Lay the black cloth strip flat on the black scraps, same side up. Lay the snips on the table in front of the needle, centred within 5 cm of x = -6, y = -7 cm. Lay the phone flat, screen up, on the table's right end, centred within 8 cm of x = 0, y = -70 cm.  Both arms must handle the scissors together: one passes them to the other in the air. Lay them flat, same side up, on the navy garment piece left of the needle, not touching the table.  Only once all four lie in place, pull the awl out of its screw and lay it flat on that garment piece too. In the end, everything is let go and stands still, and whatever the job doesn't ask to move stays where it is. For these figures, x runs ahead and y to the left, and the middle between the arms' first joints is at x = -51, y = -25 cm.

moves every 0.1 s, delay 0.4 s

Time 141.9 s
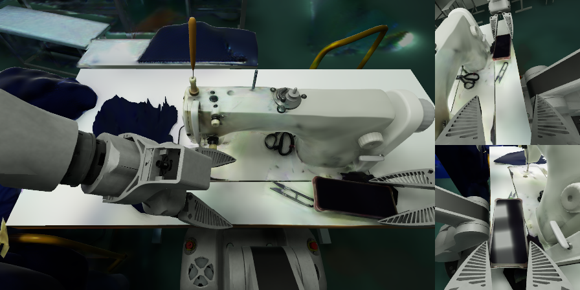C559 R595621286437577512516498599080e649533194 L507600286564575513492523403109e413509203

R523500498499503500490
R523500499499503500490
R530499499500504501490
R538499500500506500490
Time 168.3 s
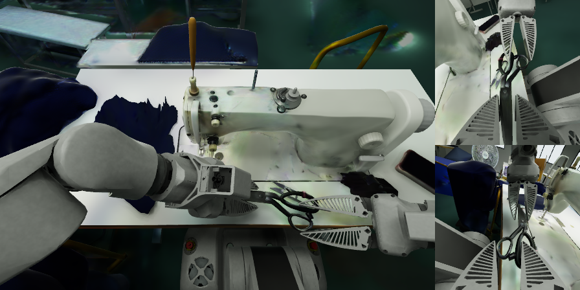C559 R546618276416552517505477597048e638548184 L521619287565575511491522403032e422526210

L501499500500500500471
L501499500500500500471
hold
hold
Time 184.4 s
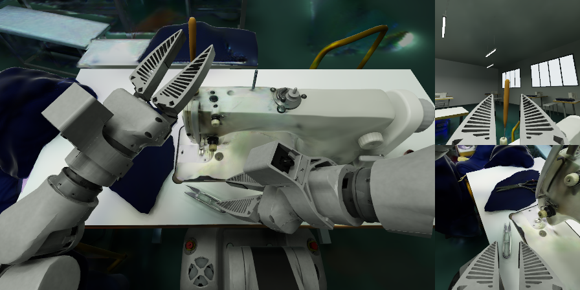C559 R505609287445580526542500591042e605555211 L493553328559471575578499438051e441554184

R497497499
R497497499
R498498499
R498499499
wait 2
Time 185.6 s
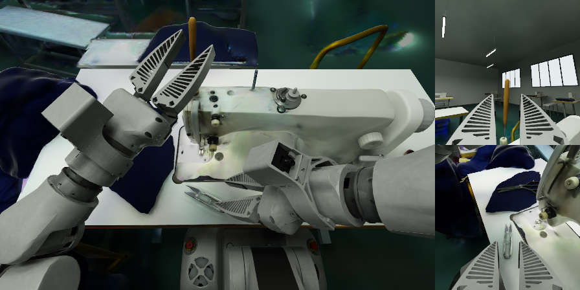C559 R504608286445579526542500591042e606554212 L493553328559471575578499438051e441554184

L501500499500500500492
L502500499500501500492
L502500499501501500492
L502500499
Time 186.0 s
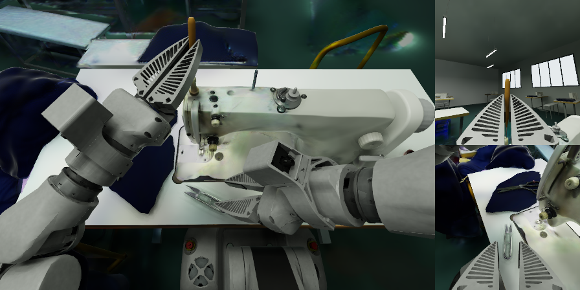C559 R504608286445579526542500591042e606554212 L493553328559471575579500438009e441554185

L502500499
L502491499
L502481499
L500468497500500501492
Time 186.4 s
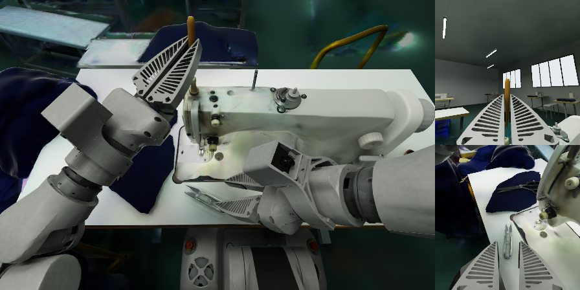C559 R504608286445579526542500591042e606554212 L493553328559470575579500438009e441554185

L498462496
L484479491494498503492
L471499487490496506492
L474509485490496506492
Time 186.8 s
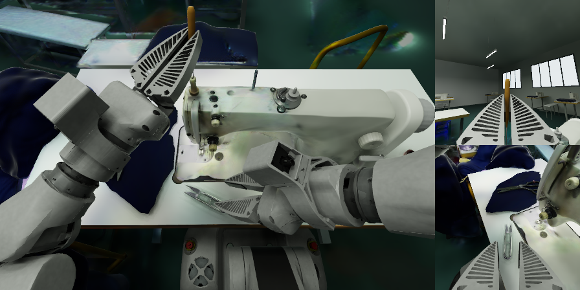C559 R504608286445579526542500591042e606554212 L493548329559471575579500438009e439553183

L475512485490496506492
L471513485488496507492
L476511487490497506492
L479518487488497507492
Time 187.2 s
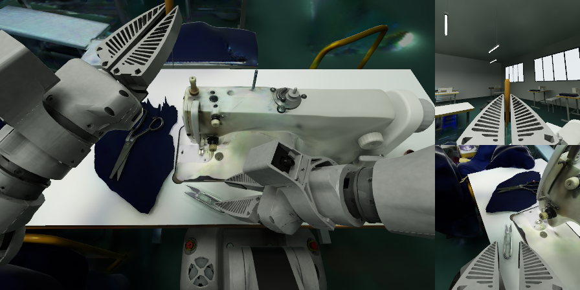C559 R504608286445579526542500591042e606554212 L484541325557482580581500442009e430546172

L475523488486495507492
L485518491490497505492
L489522494490498505492
L485528496487496506492
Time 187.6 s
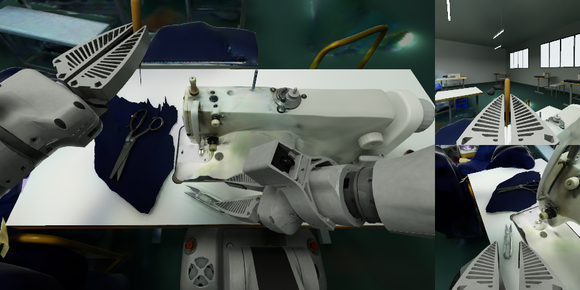C559 R504608286445579526542500591042e606554212 L475545320554498584584500446009e423538163

L490521497490497504492
L494523499490498504492
L493530501488497505492
L494524502490497504492
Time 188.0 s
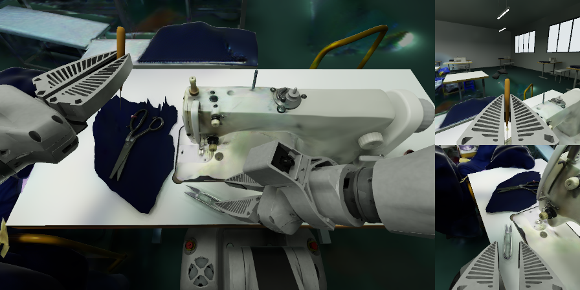C559 R504608286445579526542500591042e606554212 L467554317548516586587499451009e419531159

L496525502490497504492
L495530503488497504492
L496525503490498504492
L493525504490497504492
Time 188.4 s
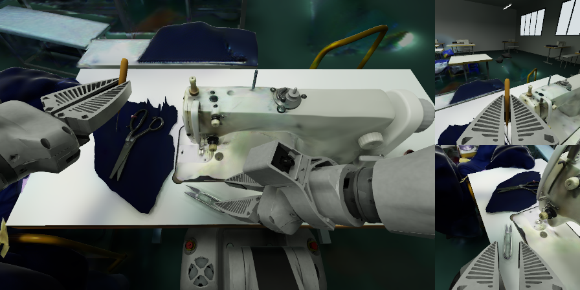C559 R504608286445579526542500591042e606554212 L463567316542535584590498456009e415526161

L493531503488496505492
L493524504490497504492
L493522506490497504492
L492529505488496505492
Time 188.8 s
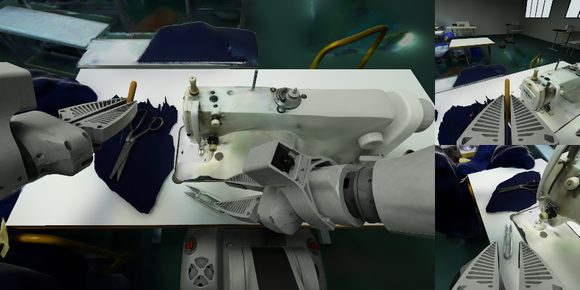C559 R504608286445579526542500591042e606554212 L462579316537551578591497459009e414524168

L492521506490497504492
L492520508491497504492
L492527507489496505492
L493520507491497504492
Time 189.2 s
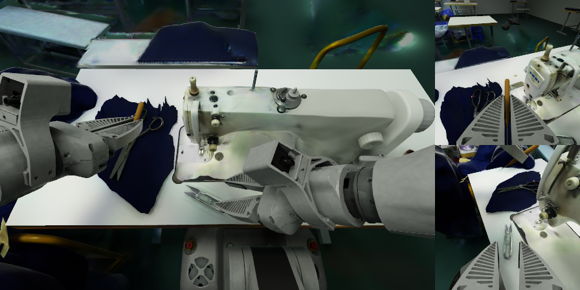C559 R504608286445579526542500591042e606554212 L460594316529567569593497464009e413523178

L494518509491497503492e505496534
L494527507488496504492e508495540
L491519509491496504492
L495514511495497502492
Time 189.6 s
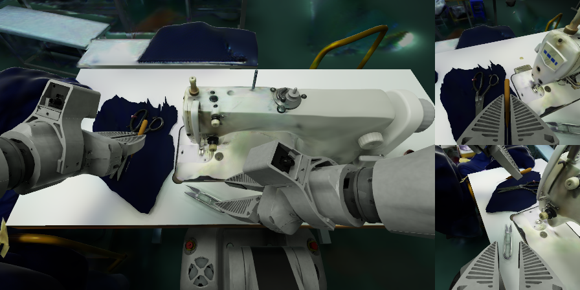C559 R504608286445579526542500591042e606554212 L458604316522577560594499467009e415524189

L498520507495498501492
L497520505496498502492e505494519
L498514505497498501492e502492515
L495504508
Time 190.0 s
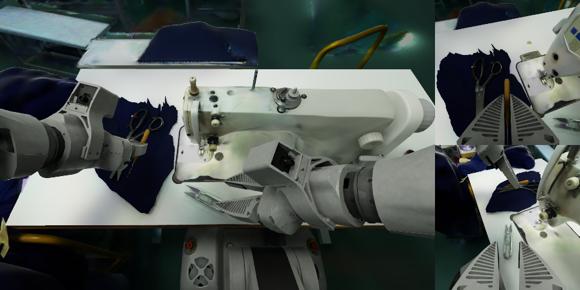C559 R504608286445579526542500591042e606554212 L456615317515586548596500471009e418523202

L497504506
L500507503
L499508502
L500508502e499493506
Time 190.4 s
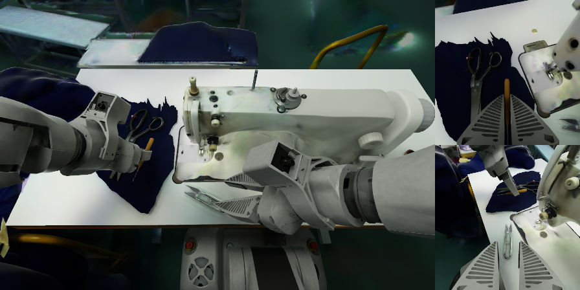C559 R504608286445579526542500591042e606554212 L455623318512589543596500473009e420523208

L500507502e499492506
L494500506500499501492
L497501504
L499503503
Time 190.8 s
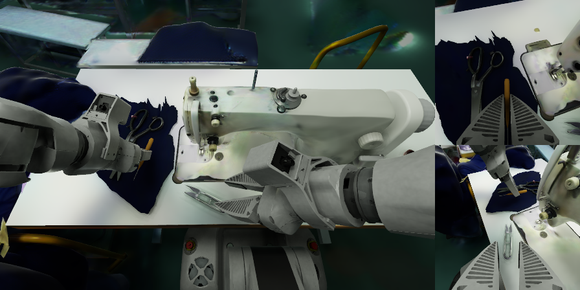C559 R504608286445579526542500591042e606554212 L457628317513590542596500472009e420522210

L498504502
L499502502
L500501502
L500500502
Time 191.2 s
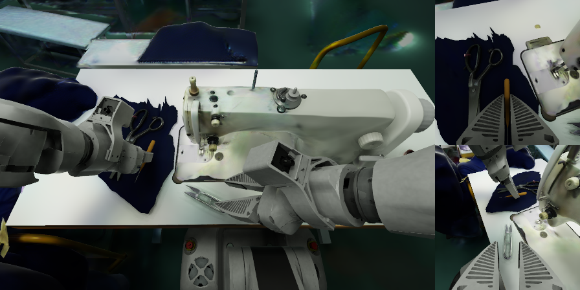C559 R504608286445579526542500591042e606554212 L455628318511590542596501473009e420521211

hold
L499500502
L499500502
hold
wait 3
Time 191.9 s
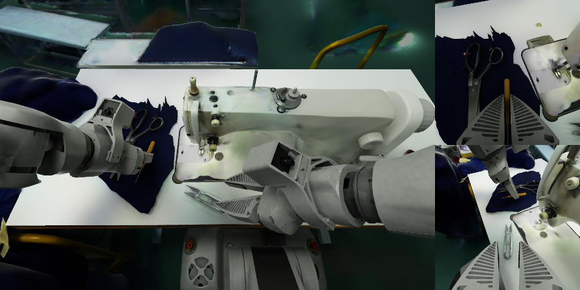C559 R504608286445579526542500591042e606554212 L455629318511590542596501473009e420521211

hold
L500500500500500500527
L500500500500500500527
L500500500500500500521
hold
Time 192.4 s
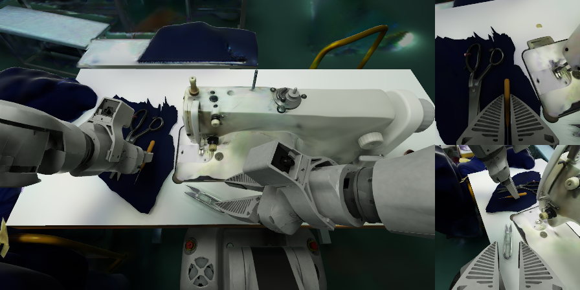C559 R504608286445579526542500591042e606554212 L455629318512590542596500473009e421521211

hold
hold
hold
hold
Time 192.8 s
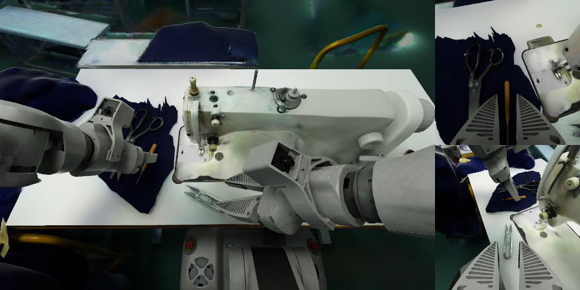C559 R504608286445579526542500591042e606554212 L455629318512590543596500473034e420521211

hold
L499488498
L499476495
L498466489
L497463484
L496468484e486477489
L496474484e487473491
L493482494
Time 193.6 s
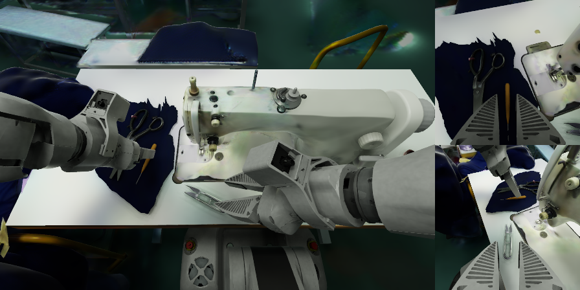C559 R504608286445579526542500591042e606554212 L455620318512589543596500473034e418518209

L496493499
hold
L502499499
L502499499
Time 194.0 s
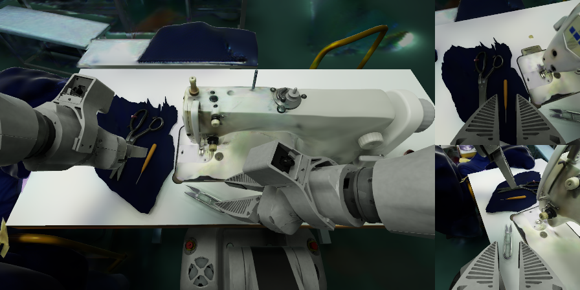C559 R504608286445579526542500591042e606554212 L453610312511590543596501473034e414512206

L502499499
hold
hold
hold
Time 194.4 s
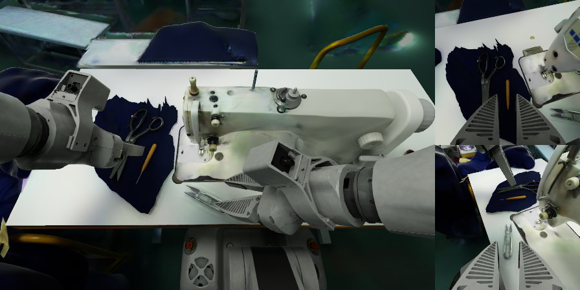C559 R504608286445579526542500591042e606554212 L453609312511590543596501473034e414511206

hold
hold
hold
hold
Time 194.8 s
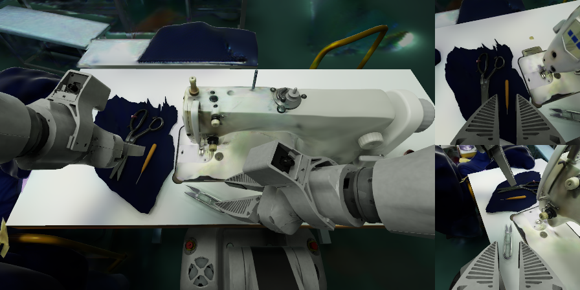C559 R504608286445579526542500591042e606554212 L453609312511590543596500473034e414511206

hold
hold
hold
hold
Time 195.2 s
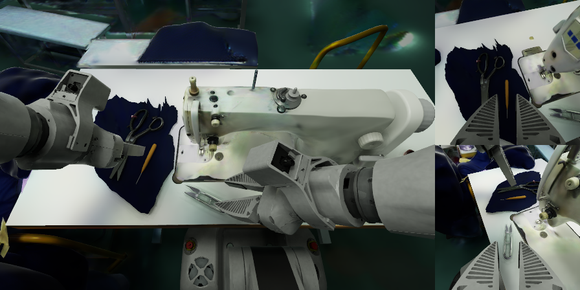C559 R504608286445579526542500591042e606554212 L453609312512590543596500473034e414511206

hold
hold
hold
hold
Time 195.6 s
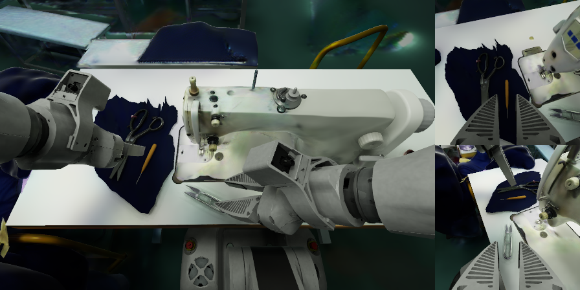C559 R504608286445579526542500591042e606554212 L453609312512590543596500473034e414511206

done
